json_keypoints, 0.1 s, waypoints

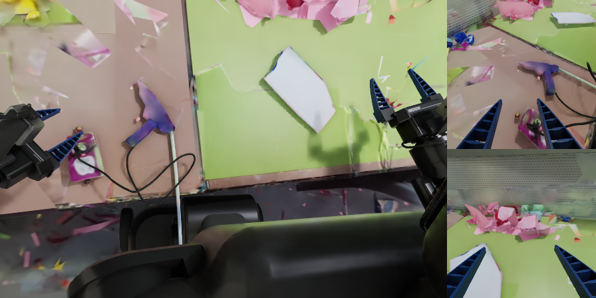R 338 -319 173, 93 25 -26, 26 -97 0, 101. L 235 356 126, 56 -60 -57, -73 -68 0, 53. Camera 135 204 721, 9 -23 -97, -3 -97 23
{"right": {"points": [226.7, -348.7, 205.1, 322.7, -260.3, 173.3, 354.1, -377.1, 173.4]}, "left": {"points": [167.9, 428.0, 194.3, 208.3, 331.0, 125.8, 261.6, 380.6, 125.7]}}

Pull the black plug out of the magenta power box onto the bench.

{"left": {"points": [160.5, 440.3, 184.7, 193.2, 339.8, 117.5, 249.7, 384.4, 116.7]}}
